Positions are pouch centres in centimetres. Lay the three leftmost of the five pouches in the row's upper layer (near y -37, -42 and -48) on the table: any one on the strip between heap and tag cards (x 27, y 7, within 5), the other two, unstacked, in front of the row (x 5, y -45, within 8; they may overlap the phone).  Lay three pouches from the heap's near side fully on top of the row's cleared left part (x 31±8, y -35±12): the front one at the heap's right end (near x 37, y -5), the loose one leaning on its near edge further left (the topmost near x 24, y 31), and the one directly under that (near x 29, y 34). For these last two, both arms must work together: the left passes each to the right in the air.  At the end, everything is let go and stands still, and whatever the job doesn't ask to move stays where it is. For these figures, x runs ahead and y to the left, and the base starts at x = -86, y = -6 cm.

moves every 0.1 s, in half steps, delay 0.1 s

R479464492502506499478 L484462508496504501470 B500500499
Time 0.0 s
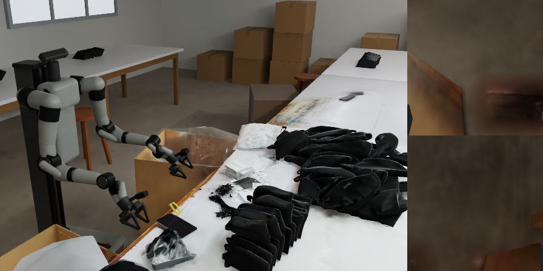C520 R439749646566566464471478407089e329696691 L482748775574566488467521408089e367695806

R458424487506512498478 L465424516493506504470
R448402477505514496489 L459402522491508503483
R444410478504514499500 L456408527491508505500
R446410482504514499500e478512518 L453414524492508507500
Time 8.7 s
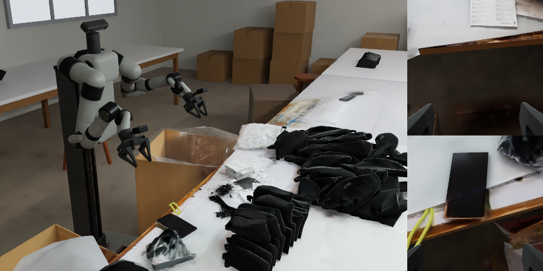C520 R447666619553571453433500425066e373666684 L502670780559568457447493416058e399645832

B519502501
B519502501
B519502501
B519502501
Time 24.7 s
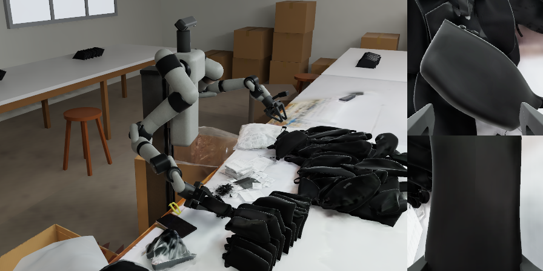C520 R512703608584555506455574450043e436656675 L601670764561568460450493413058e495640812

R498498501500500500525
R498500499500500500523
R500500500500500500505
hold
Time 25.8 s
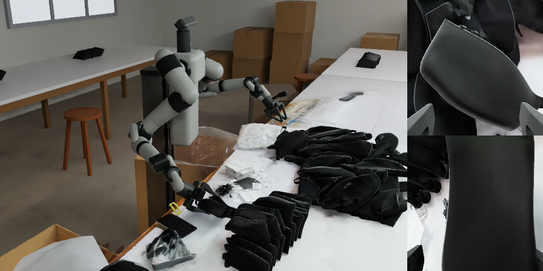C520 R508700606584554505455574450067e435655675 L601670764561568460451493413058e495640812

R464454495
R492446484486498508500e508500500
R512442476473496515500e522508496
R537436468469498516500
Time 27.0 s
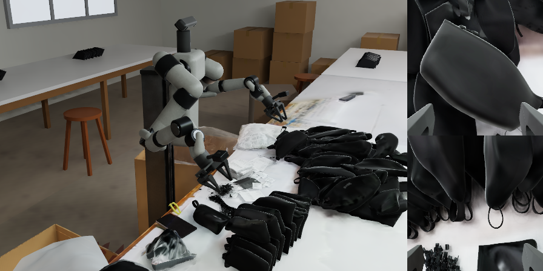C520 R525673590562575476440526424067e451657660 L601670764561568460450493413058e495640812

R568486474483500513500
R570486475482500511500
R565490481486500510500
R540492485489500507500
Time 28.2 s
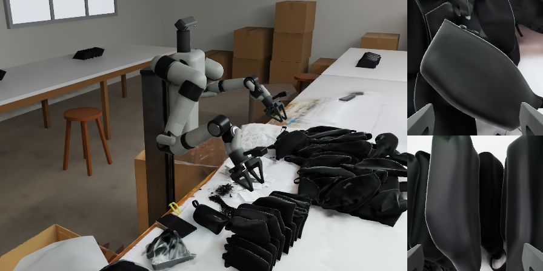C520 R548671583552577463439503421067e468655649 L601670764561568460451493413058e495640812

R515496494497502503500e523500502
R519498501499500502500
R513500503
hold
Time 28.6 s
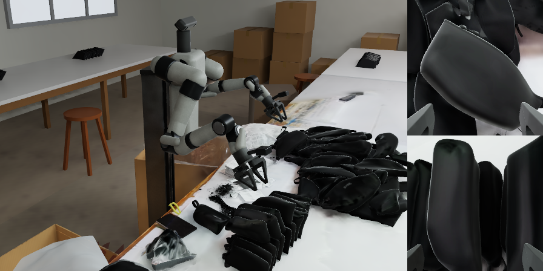C520 R551671582550577460438500421067e471655648 L601670764561568460451493413058e495640812

hold
hold
R513508509488502509506
R525516518476504519506
R536516526473502522500
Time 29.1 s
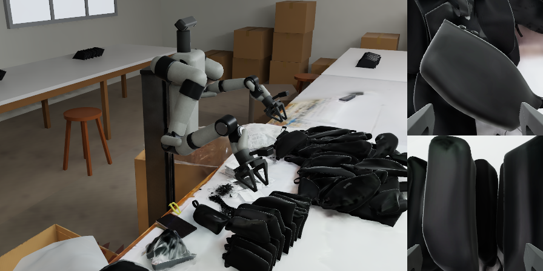C520 R553674584543578454437489423072e473656649 L601670764561568459450493413058e495640812

R534506520472504520500
R532510510475504517500e537506523
R531520506479504516500
R524528490490502509500
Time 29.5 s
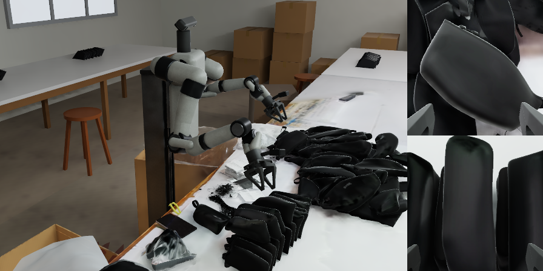C520 R559677587531573439439466429072e479657652 L601670764561568460450493413058e495640812

R519530478
R513524470e516498504
R510522475e517500510
R512518484
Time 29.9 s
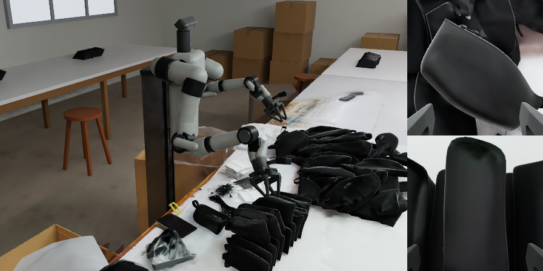C520 R562683582529572437439463430072e482657653 L601670764561568460451493413058e495640812

R508510492
R508506492
R508506490e516502514
R508510490e517502518
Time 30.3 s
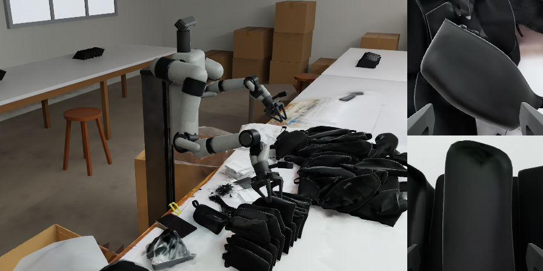C520 R563685580529572437440463430072e484657654 L601670764561568460451493413058e495640812

R509512496
R508510492
R505508488
R502504491
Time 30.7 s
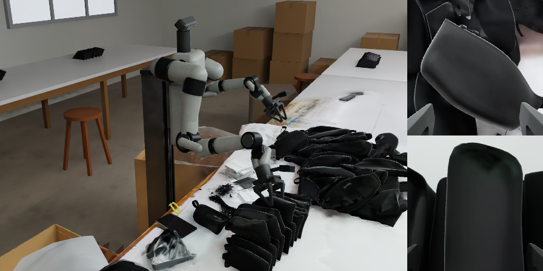C520 R565688579530572438440464429072e486657656 L601670764561568460451493413058e495640812

R500500494e509502512
R499498496e507502513
hold
R502496499
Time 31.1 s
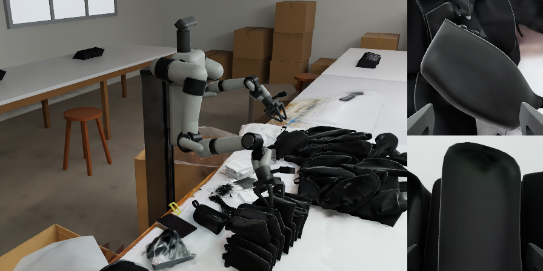C520 R564688578529572437440463429072e487657657 L601670764561568460451493413058e495640812

hold
R499496498
hold
hold
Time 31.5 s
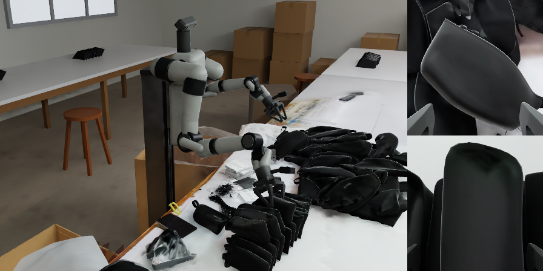C520 R564688578530572438440464429072e487657657 L601670764561568460451493413058e495640812

R500498500499500498460
R499498498499500498460
R500498500500500500460
R503500503502500499461
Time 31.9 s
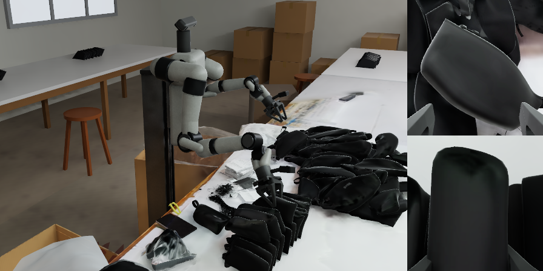C520 R565688578531572437439464429039e487657657 L601670764561568460451493413058e495640812

R501500502502500499461
R501502502500500500461
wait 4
R486474524504500499490
R473450548509500496490
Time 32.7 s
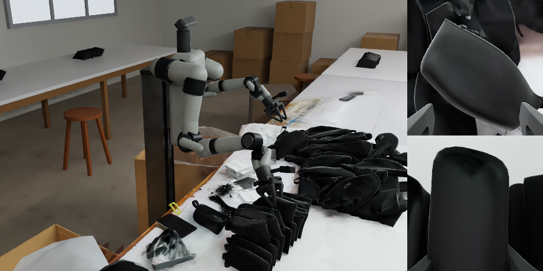C520 R564686579530572438439465429039e486658658 L601670764561568460451493413058e495640812

R461458549519498485490
R444490537526498481490
R425508530530498482490
R430508535530498480490
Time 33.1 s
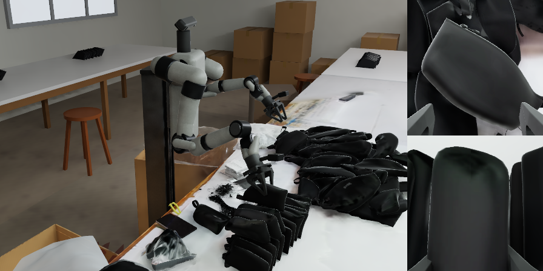C520 R554681588541577451437485424039e479660661 L601670765561568460451493413058e495640812

R434500534530498480490
R437502537530496480490
R434500534530498480490
R433502536530498480490
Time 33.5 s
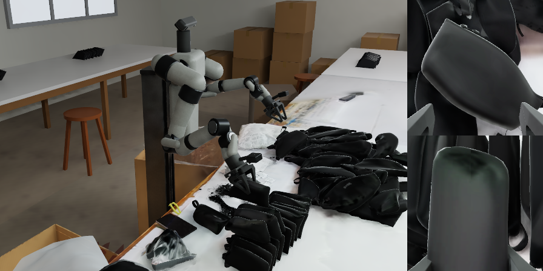C520 R541680594554578468438511423039e468662667 L601670765561568460451493413058e495640812

R435502535530498480490
R435502535530498480490
R439502528530498480490
R440502524530496480490
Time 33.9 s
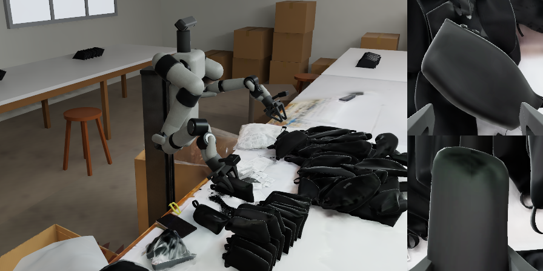C520 R528680601566573485443537427039e459662670 L601670765561568460451493413058e495640812

R436510502530496482490
R430512485531498484490
R441514464526498487490
R455512448520498489490
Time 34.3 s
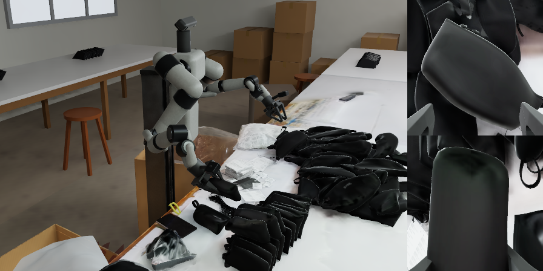C520 R515683599575566502450559437039e449658667 L601670764561568460451493413058e495640812

R460512440518498489490
R463508435514498490490e460458434
R464508435514498490490e463454431
R460514434515500494490
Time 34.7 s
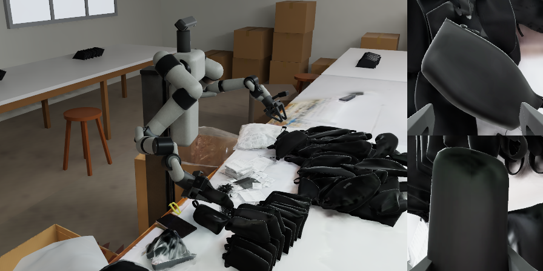C520 R508686586581558509456571445039e443653656 L601670764561568460451493413058e495640812

R478508462510498497490
R486520471507496496490
R486532469510496491490
R476540463511500495490
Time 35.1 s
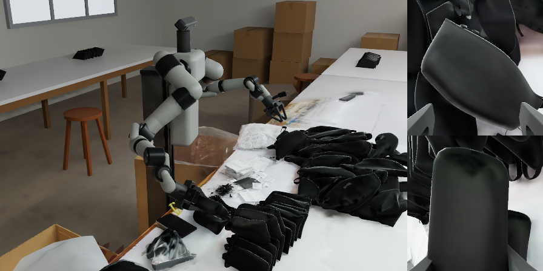C520 R503691579583553515459577451039e441647648 L601670764561568460451493413058e495640812

R488518476
R497516488
R503522497
R500528500
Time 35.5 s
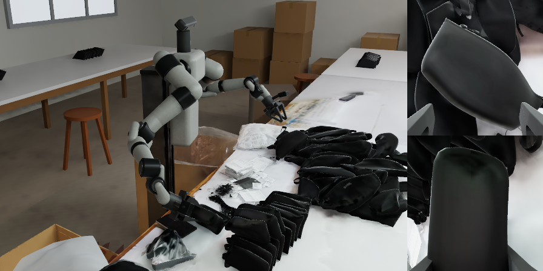C520 R501697576583553516460578453039e441645644 L601670764561568460451493413058e495640812

R499520498
R501514498
R502512499
R502512499
